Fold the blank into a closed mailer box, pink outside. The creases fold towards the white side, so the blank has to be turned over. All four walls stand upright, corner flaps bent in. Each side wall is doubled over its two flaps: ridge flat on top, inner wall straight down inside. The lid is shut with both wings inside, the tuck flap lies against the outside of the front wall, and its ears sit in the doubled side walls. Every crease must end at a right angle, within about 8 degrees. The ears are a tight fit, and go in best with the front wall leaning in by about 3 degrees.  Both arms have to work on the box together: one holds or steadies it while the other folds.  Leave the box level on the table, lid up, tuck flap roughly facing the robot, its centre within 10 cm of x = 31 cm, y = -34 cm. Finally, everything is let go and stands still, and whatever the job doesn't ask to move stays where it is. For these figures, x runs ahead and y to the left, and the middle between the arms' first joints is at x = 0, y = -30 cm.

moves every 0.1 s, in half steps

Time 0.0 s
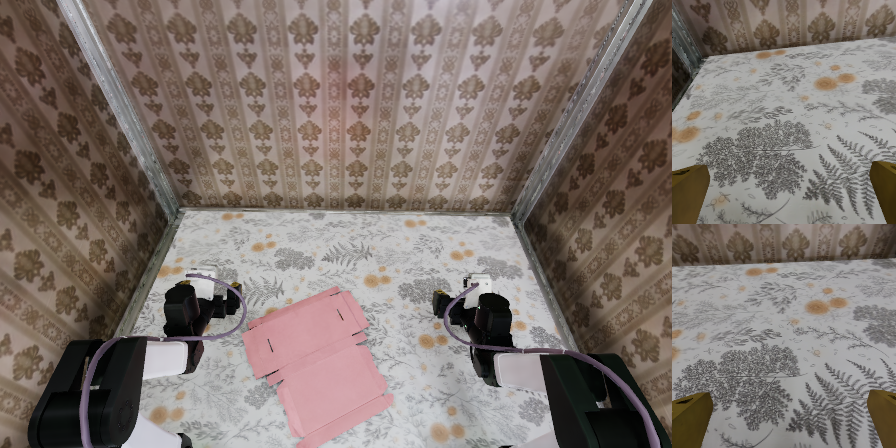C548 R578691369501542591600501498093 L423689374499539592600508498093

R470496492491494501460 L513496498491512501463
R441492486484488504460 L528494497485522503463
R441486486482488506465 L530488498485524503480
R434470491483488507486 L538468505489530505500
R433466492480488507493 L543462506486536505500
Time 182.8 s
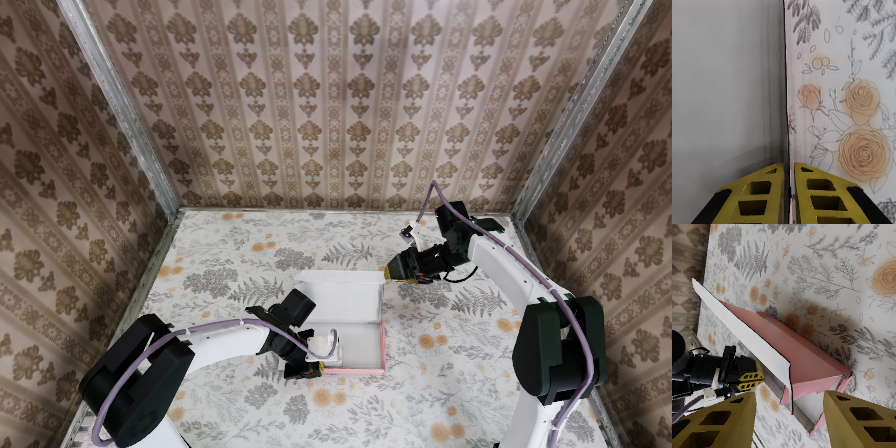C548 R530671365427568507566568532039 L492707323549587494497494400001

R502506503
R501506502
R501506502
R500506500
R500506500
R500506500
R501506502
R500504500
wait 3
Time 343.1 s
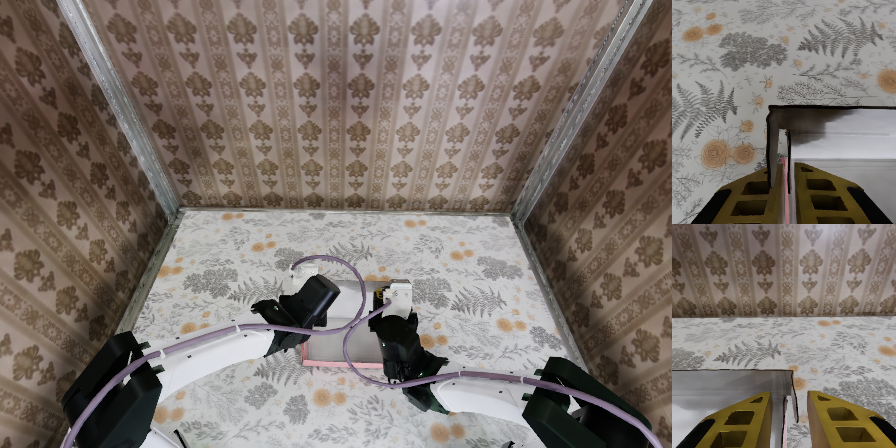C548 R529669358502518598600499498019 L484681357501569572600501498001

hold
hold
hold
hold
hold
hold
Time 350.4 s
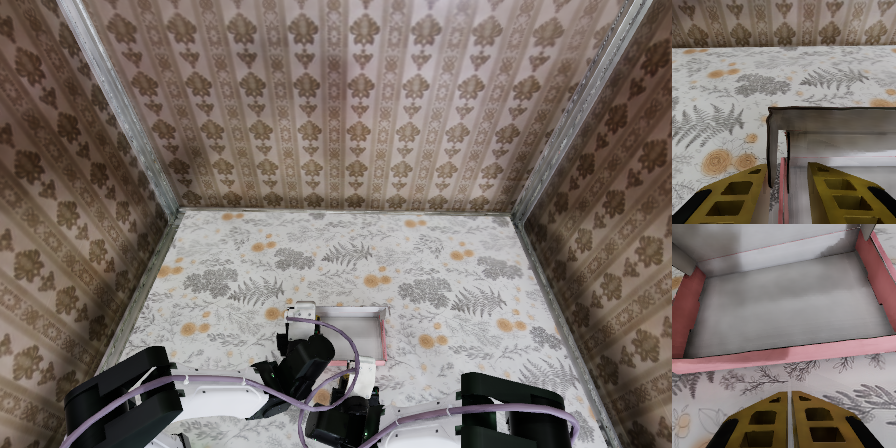C548 R508705322493557582599516497000 L484684348500535594600499500017

R520502503500492503500 L497484458
R523500501500492503500 L487482448
R510494500499492506500 L475478444497494507500
R502492499499494508500 L466476443493494510500
R500494500497494507500 L468464452478494511500
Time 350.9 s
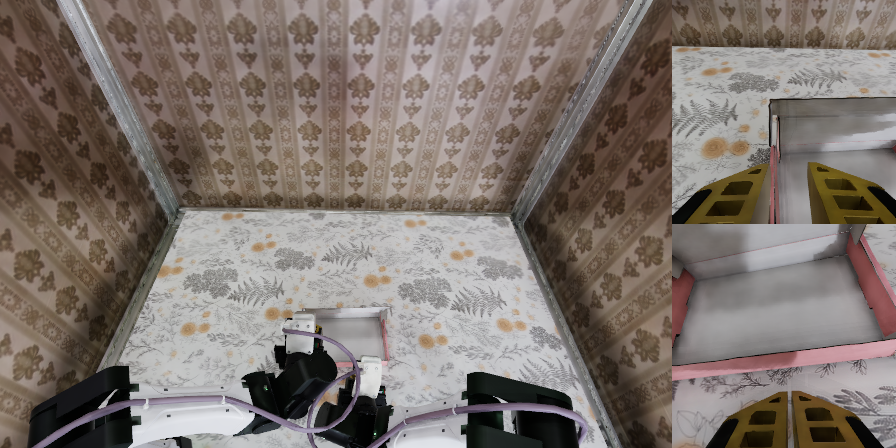C548 R511706322493556582599514498000 L485678338506536593600495496017

R500496497497494507500 L474452464467496509500
R500496497497494507500 L491438484457498506482
R500498497497494507500 L499446491449502505482
R500498497497494507500 L503464500443506509495
R499498498496496505500 L504476509439506512500
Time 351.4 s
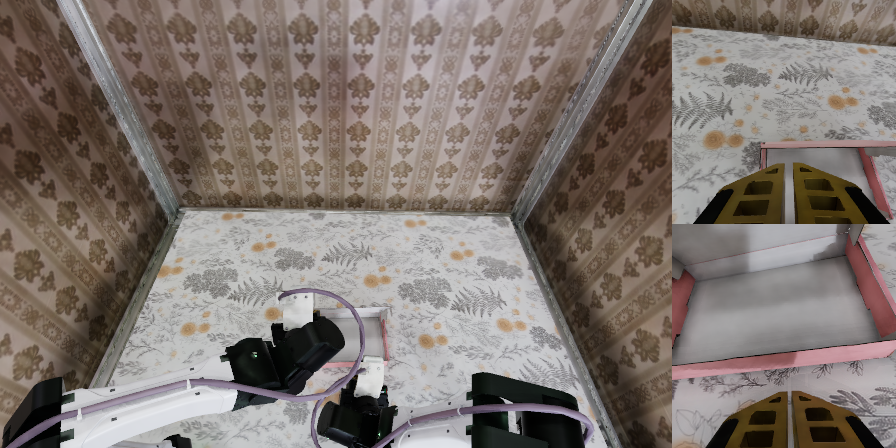C548 R512706322492556582599515500000 L488660338509554584599487498000

R493502500 L514494517438510513500
R492506503 L523508518435512512500
R493510507 L530522521435512510500
R494514512 L535528521436514507500
R493518515 L536540523436514504500
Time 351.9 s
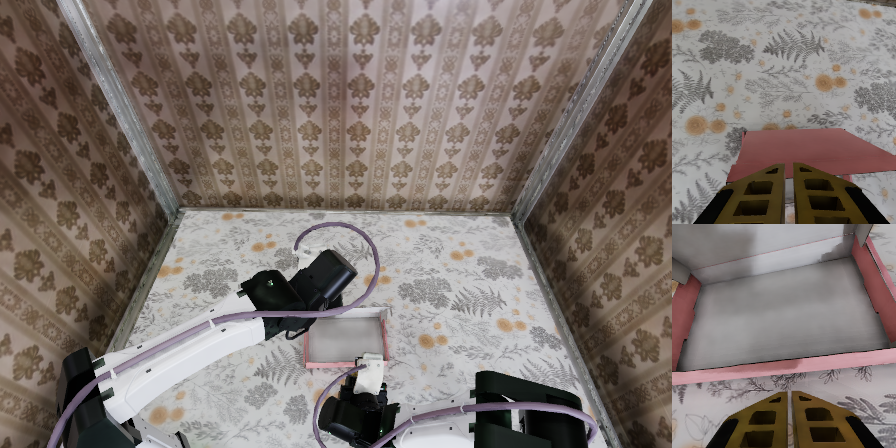C548 R511705324489557582598518500000 L495656348513577562599483500000

R492522516 L536550523436514504500
R493524515 L536560519436516504500
R493522515 L533566515438516503500
R493518510 L518558497452514505500
R491516509 L512558489454514504500
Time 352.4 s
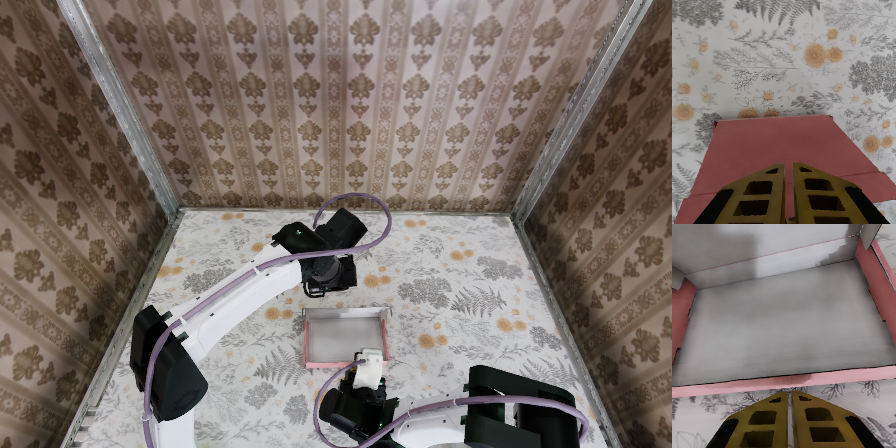C548 R511706327490557582598518500000 L503663356518592536598480501000

R492516506 L508554484458514503500
R494514505 L510552493460512502500
R494514505 L501548492468510503500
R492514503 L499546486475508506500
R494514502 L499540481483508507500
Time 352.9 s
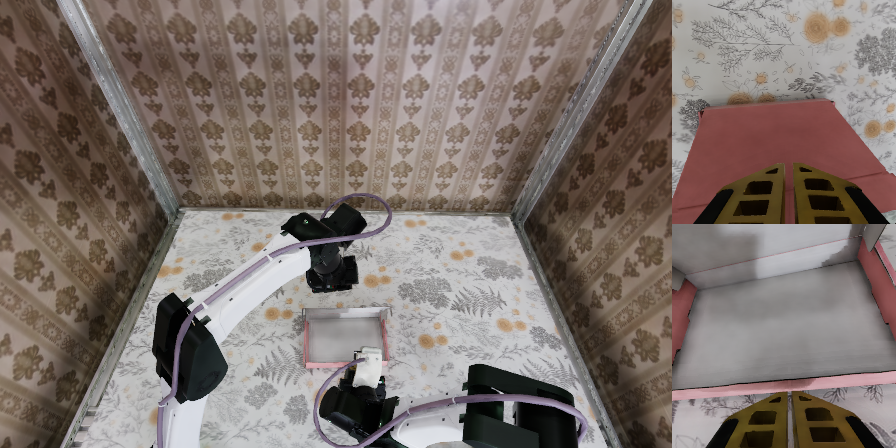C548 R511706327489557582598518500000 L505669357521595521598478501000

R494514502 L499540486487506507500
R494514502 L499544488487506507500
R492510503 L499550488489506508500
R491502504 L502552489490506507500
R491496504 L504552492492506506500
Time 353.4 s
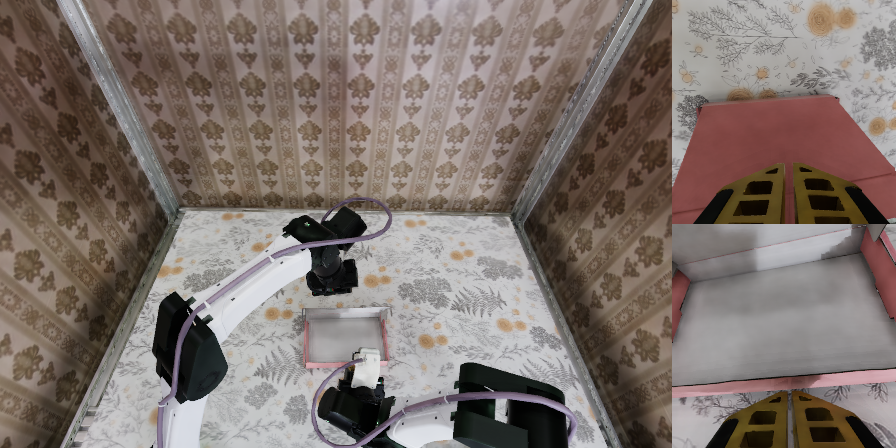C548 R510708327490558581599516500000 L504671356520596519598479502000

R494496502 L502544496492504506500
R500500500 L503534498494504505500
L502530496494504505500
L502530496494504505500
L501530494494504505500
